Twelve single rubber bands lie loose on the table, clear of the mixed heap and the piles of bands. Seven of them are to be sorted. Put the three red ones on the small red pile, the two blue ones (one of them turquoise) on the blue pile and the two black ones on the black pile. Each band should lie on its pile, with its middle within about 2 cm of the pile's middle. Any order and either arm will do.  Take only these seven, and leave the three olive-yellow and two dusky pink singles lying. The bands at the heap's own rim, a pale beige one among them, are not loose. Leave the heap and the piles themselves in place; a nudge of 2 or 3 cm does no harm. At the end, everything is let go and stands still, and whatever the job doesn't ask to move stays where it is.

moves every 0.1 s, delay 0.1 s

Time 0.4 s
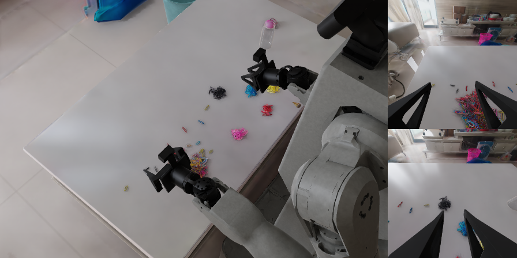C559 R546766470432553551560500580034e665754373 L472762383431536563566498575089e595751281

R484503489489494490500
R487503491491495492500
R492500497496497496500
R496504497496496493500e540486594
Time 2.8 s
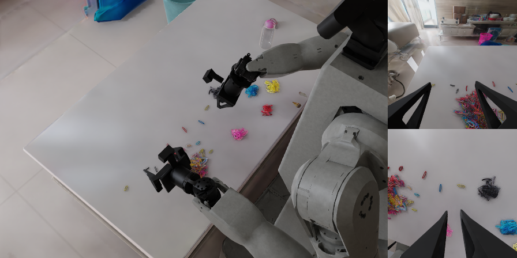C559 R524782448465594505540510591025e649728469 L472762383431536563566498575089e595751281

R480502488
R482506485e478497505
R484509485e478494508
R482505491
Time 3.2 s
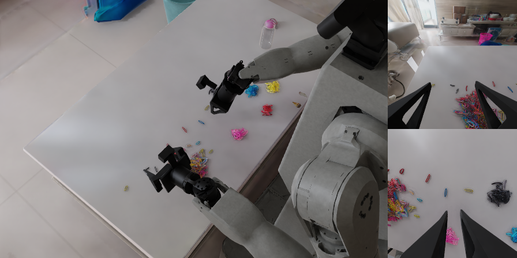C559 R519786443466594505540510591025e642728471 L472762383431536563566498575089e595751281

R485498497
R488502493e485492508
R490506492e484489510
R489503496
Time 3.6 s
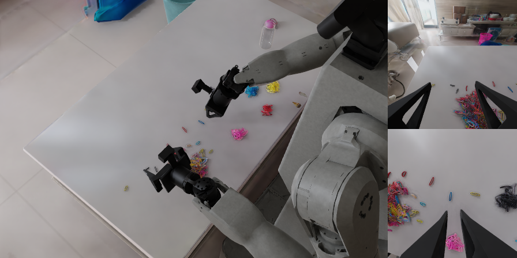C559 R516788441465594504540510591025e637726473 L472762383431536563566498575089e595751281

R488499503
R491503499e489492506
R494507497e489491508
R493504500
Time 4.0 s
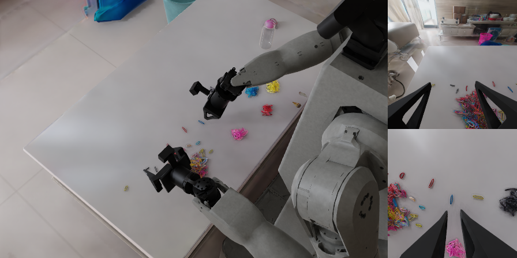C559 R514791441465594505540510591025e633724475 L472762383431536563566498575089e595751281

R490501503
R493502499
R496501496e493495504
R496499495e494494504
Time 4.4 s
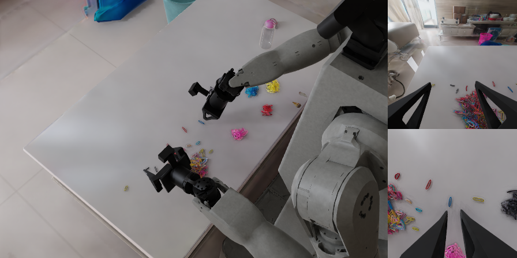C559 R513792442465594505541510591025e632722476 L472762383431536563566498575089e595751281

R495497498
R494496499
R496498497
R499500497
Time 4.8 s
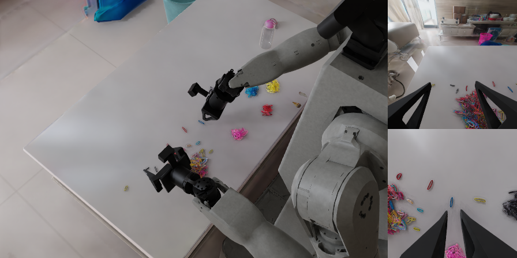C559 R512792442465593505540510591025e631721477 L472762383431536563566498575089e595751281

R499500498
hold
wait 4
R496502497500500500505
R491503495500500500505
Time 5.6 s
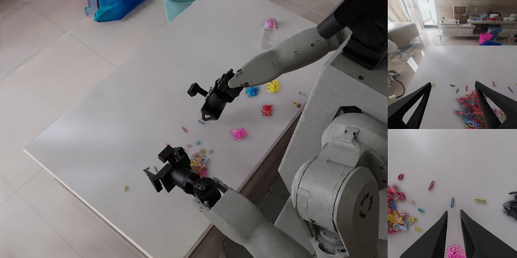C559 R512792441464593505540510591026e630721477 L472762383431536563566498575089e595751281

R492503496
R495503498
R498504501e494492506
R499505503e494490508
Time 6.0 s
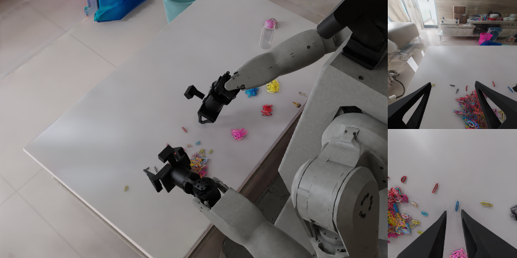C559 R509793439464593504540511591029e627722476 L472762383431536563566498575089e595751281

R497501505
R495498506
R498502504
R498504501
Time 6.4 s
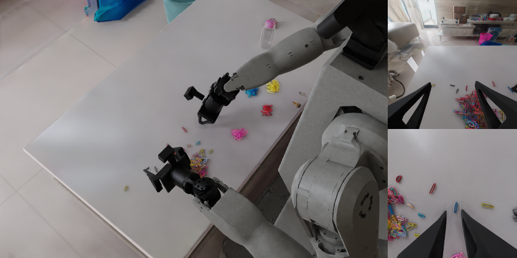C559 R509795440465593504540511591029e626720478 L472762383431536563566498575089e595751281

R498504501e494493505
R498504501e493491506
R496502503
R493500506
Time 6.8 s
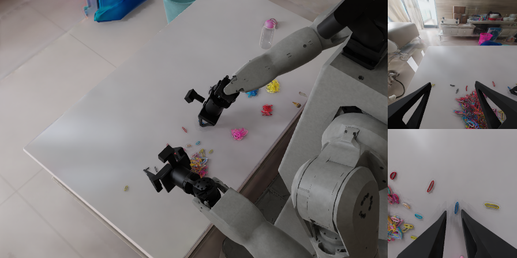C559 R509798440465594504539510591029e624718479 L472762383431536563566498575089e595751281

R496502503
R499503501
R499503500e496495503
R499503500e495494504
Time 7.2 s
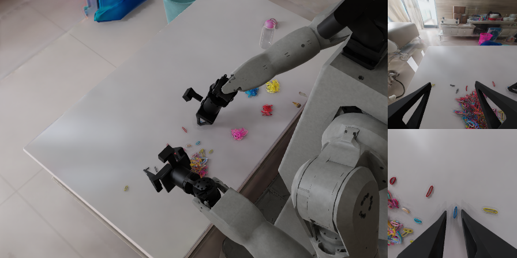C559 R508798441465593504540511591029e623718479 L472762383431536563566498575089e595751281

R499502502
R498500502
hold
hold
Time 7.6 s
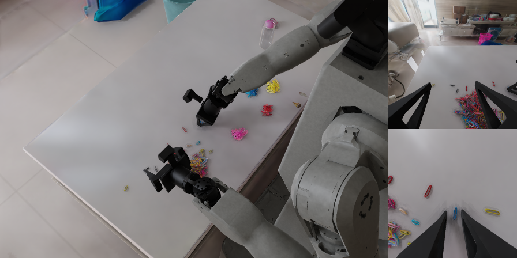C559 R508799441465593505540510591029e622717480 L472762383431536563566498575089e595751281

hold
hold
R500501500
R500502500
R500503500
R500503500
R500502500
R499502500
R499502500
R500502499
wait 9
R500502500
R500503500
R500504500
R500505500
R500505500
R500505500
R500505500
R500504500
R500505500
R500505500
R500505500
R500505500
R500505500
R500504500
R500504500
R500505500
R500505500
R500505500500500500495
R500505500500500500495
R500505499500500500492
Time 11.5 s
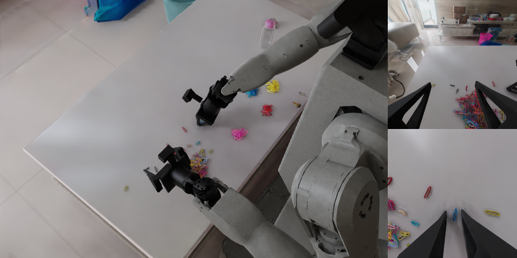C559 R507800441465593505540510591026e622717480 L472762383431536563566498575089e595751281

R500504498499500500492
R500504498499500500492
R500504497498500501492
R501504496498500501493
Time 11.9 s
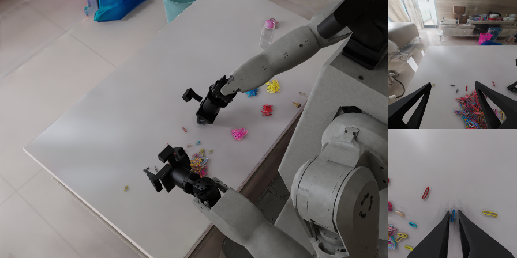C559 R507800442465593506540510591015e622717480 L472762383431536563566498575089e595751281

R502503496499500500495
R503503498500500499495
R504503499501500499495
R504503500501500499495
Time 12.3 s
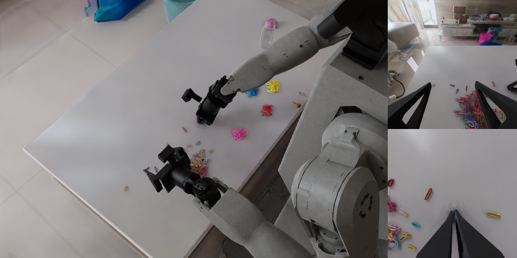C559 R506800441463593504540512591006e622717480 L472762383431536563566498575089e595751281

R504503500500500499495
R504503499500500499495
R504498499500500499506
R504492500
R504481500
R502470500
R500476501
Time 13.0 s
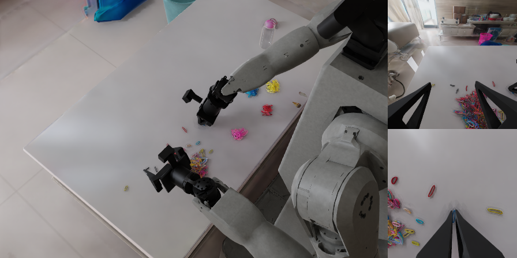C559 R507797439464593503540512591006e622717480 L472762383431536563566498575089e595751281

R498487506
R501496504
R504499502
R503499502
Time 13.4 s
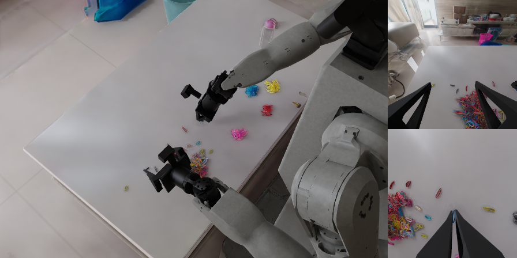C559 R506792439463593503539513591006e622715481 L472762383431536563566498575089e595751281

R503498503
R502499502
R501499502
hold
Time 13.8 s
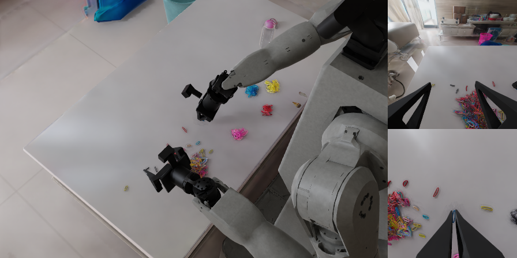C559 R507792440464593504540512591006e623715481 L472762383431536563566498575089e595751281

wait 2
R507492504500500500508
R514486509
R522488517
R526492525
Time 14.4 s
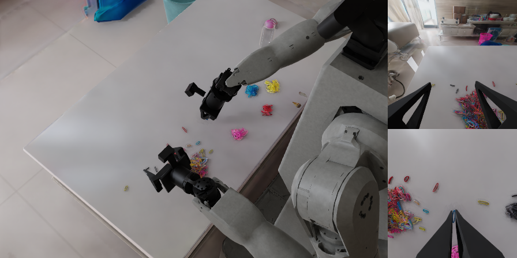C559 R511789441464593503539512591005e626713483 L472762383431536563566498575089e595751281

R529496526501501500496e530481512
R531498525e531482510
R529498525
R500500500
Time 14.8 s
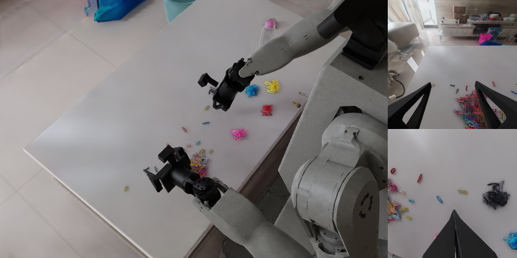C559 R522788450465593504540512591000e637707487 L472762383431536563566498575089e595751281

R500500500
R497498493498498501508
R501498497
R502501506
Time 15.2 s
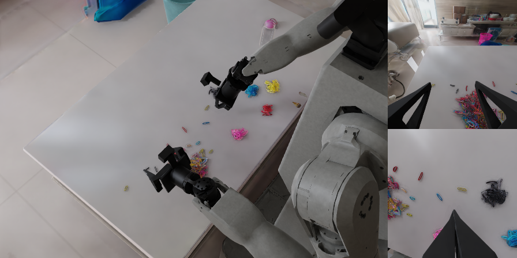C559 R523787449464593502539513591000e639706487 L472762383431536563566498575089e595751281

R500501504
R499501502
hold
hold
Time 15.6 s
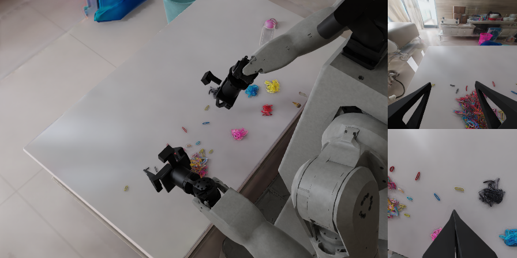C559 R523787450464593503539512591000e639706487 L472762383431536563566498575089e595751281

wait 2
R496500495500493500524
R493500490500486499524
R491499490501484498515
R490498490501483499500
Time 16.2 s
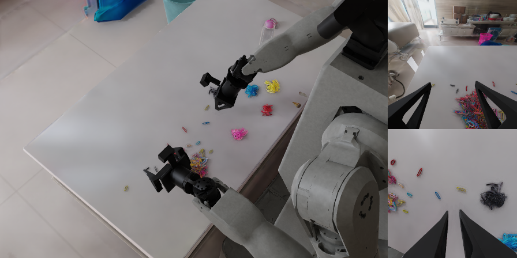C559 R523788450466594499529511595023e638705488 L472762383431536563566498575089e595751281

R490498489500483499500
R492499491501484498500
R491500493501483499500
R491500491501483499500
